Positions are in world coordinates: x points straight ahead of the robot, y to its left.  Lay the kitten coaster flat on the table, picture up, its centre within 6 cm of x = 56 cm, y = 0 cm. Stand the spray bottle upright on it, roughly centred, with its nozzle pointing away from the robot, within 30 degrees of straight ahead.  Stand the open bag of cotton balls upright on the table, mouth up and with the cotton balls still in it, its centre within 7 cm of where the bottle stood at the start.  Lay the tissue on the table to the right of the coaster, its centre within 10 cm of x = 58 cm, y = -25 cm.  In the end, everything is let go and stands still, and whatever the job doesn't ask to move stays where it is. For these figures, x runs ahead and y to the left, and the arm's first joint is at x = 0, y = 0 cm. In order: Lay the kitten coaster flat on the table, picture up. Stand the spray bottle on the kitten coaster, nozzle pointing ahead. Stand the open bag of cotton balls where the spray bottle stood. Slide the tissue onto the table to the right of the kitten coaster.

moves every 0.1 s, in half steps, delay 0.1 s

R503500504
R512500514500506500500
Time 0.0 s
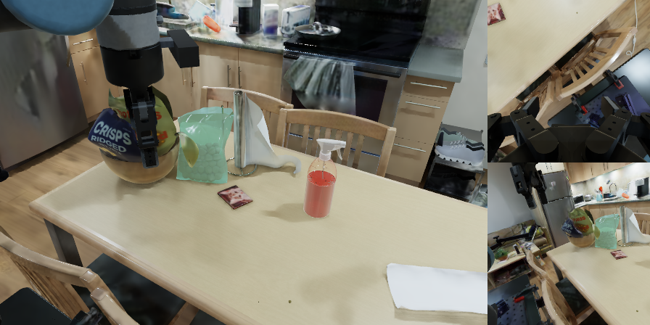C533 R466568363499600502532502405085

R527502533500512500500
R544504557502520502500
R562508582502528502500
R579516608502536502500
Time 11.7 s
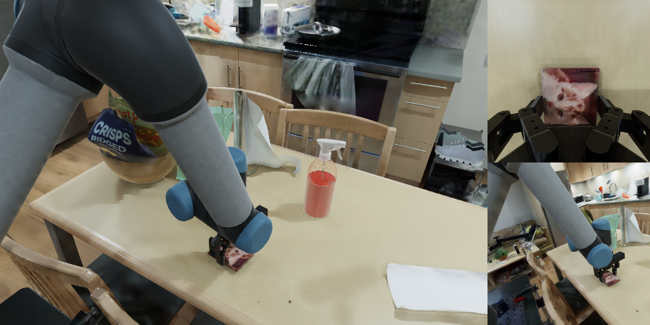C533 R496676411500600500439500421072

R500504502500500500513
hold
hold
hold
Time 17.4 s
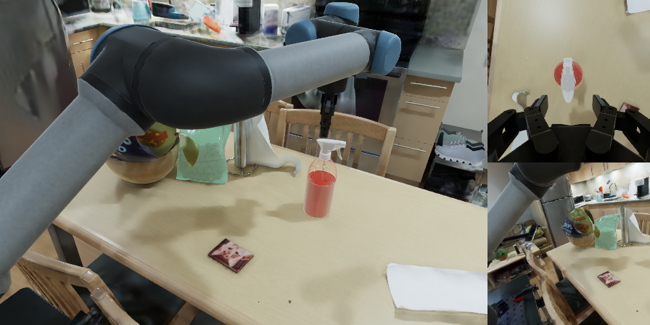C533 R560609459500600500473500404062

R519506509
R511504505
R506502501
R504502499
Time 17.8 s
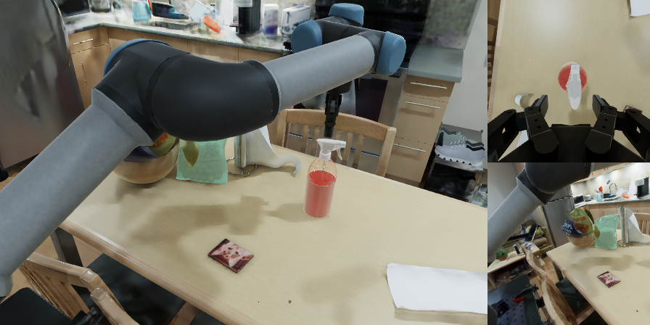C533 R562609460500600500473500404062

hold
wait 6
R498512498
R495522495
R493534493
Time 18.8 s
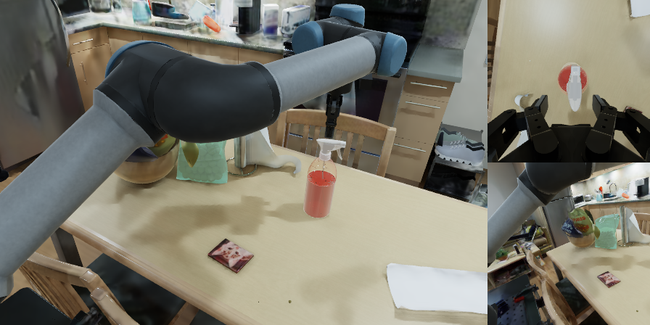C533 R562610460500600500474500404062

R493538491
R490536489
R493536491
R495538493
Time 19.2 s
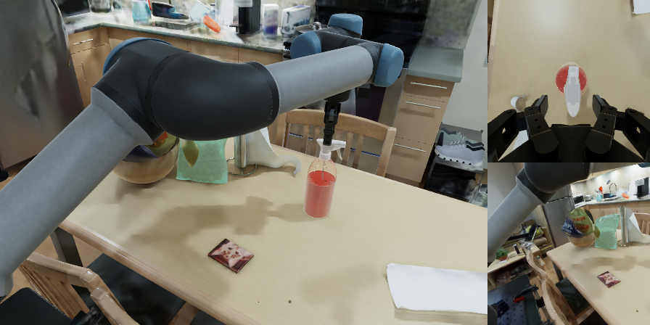C533 R561616459500600500474500404062

R495538497
R497538496
R498538498
R498528498
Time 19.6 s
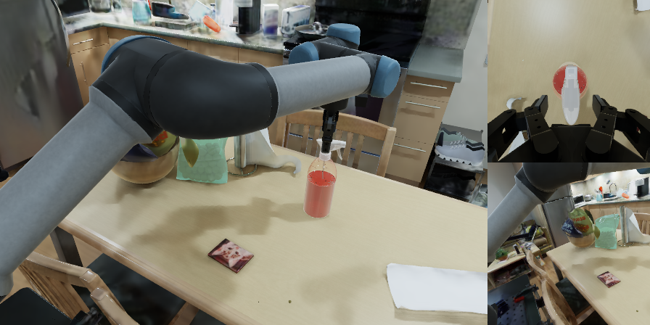C533 R561621458500600500474500404062

R498520498
R498512498
R500506500500500500460
R500502500500500500460
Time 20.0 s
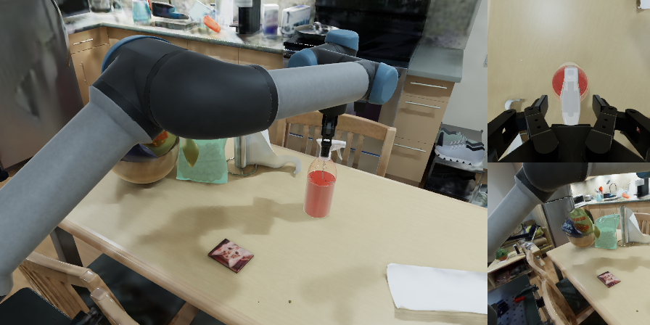C533 R561624458500600500474500404062

R500500500500500500460
hold
R500500500500500500472
R500500500500500500487
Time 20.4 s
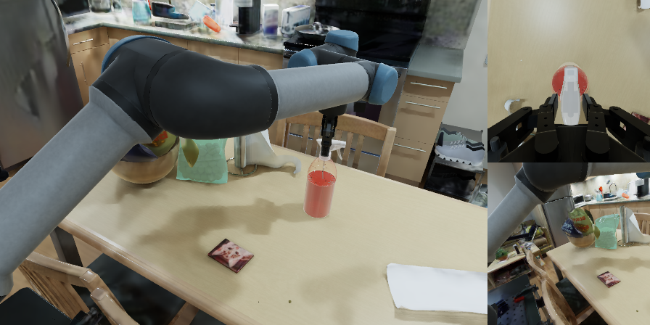C533 R561624458500600500474500404029

R500500500500500500493
R500500500500500500493
R500500500500500500493
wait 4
R500490500500500500471
R500480500
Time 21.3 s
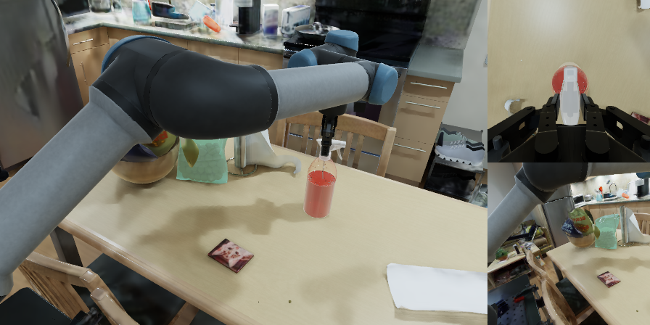C533 R561624458500600500474500404029

R489460491500488500490
R478440485500476500490
R475434483502472500490
R475436483502474500490
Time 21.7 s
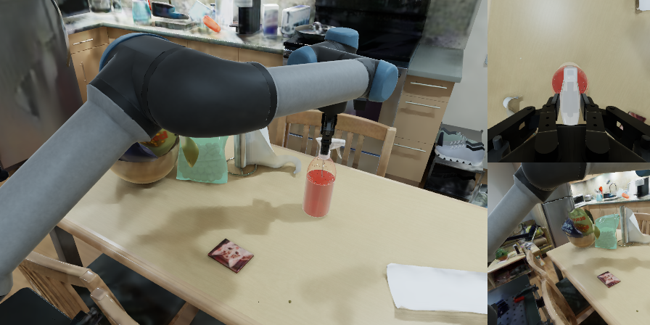C533 R559620457500600499479499402029

R482450488502480500490
R489464493502488500490
R494474497502494500490
R498480498
